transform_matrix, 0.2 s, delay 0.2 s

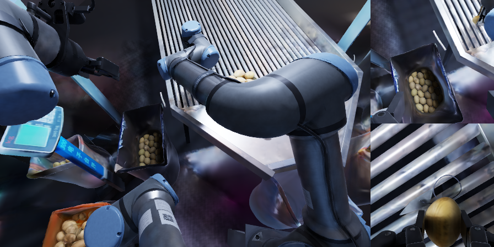R 688 109 55, 0 0 -100, -98 21 0, 39. L 370 306 418, 46 -2 -89, -1 -100 2, 87. Camera 67 -1 755, 47 14 -87, 16 -98 -7
right matrix: -0.210 -0.978 -0.003 0.688 -0.978 0.210 -0.004 0.109 0.004 0.002 -1.000 0.055; gripper: 0.039
left matrix: 0.887 -0.005 0.462 0.370 0.005 -1.000 -0.021 0.306 0.462 0.021 -0.887 0.418; gripper: 0.087

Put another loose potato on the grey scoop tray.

right matrix: -0.545 -0.839 -0.004 0.667 -0.839 0.545 -0.003 0.011 0.004 0.001 -1.000 0.080; gripper: 0.000
left gripper: 0.088
